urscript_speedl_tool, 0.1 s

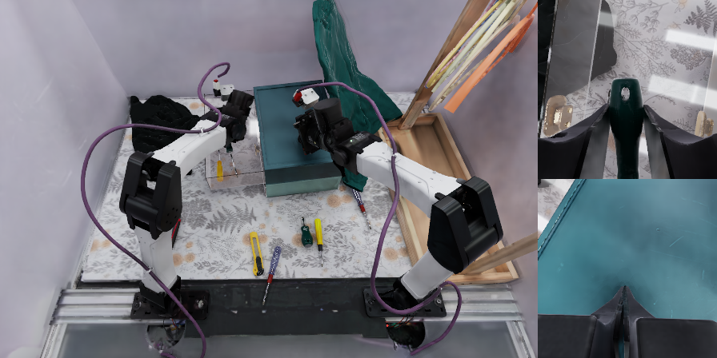R 69 670 542, -44 52 73, 85 -2 53, 0. L -159 729 611, -31 64 70, 95 15 28, 30. Camera 853, -3 85 52, 100 3 0

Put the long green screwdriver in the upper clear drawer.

speedl(in_tool([0.000, 0.000, 0.000, 0.00, 0.00, 0.00]), a=5) # right
rq_move(255) # right
speedl(in_tool([-0.001, -0.005, -0.005, -0.03, 0.02, -0.01]), a=5) # left
rq_move(255) # left
